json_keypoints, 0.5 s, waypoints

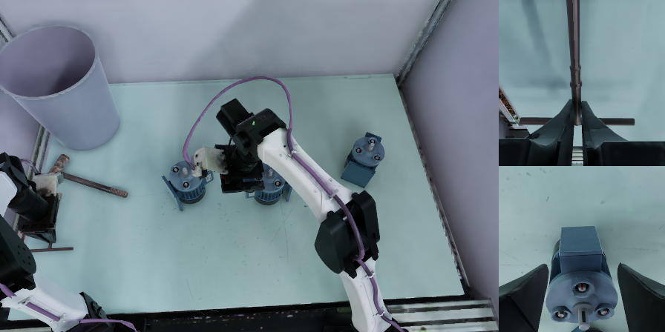R 357 -11 123, 1 28 -96, 97 23 7, 67. L 212 475 32, 0 0 -100, 10 -99 0, 7. Camera -41 -21 926, 47 0 -88, 4 -100 2
{"right": {"points": [356.5, -44.3, 237.9, 315.2, -21.0, 119.4, 399.5, -0.7, 125.9]}, "left": {"points": [212.2, 474.2, 151.8, 212.9, 461.3, 31.8, 210.3, 487.8, 31.9]}}

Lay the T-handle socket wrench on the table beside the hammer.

{"right": {"points": [356.0, -44.4, 239.5, 315.0, -20.6, 120.9, 400.0, -0.1, 128.1]}, "left": {"points": [211.9, 473.4, 152.9, 211.5, 462.4, 33.0, 209.5, 482.3, 32.8]}}
